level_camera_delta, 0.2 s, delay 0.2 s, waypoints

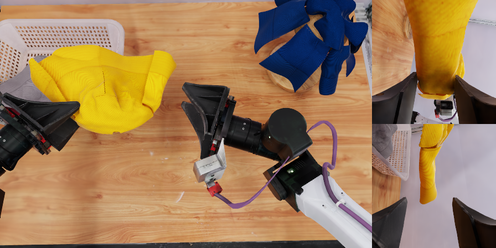R 1 551 209, -95 3 31, 3 -98 20, 62. L -208 539 181, 58 22 78, 12 -98 18, 48. Camera 823, 0 96 28, 100 0 0

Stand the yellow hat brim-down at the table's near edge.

R463508507498500511494 L500500499500500500459
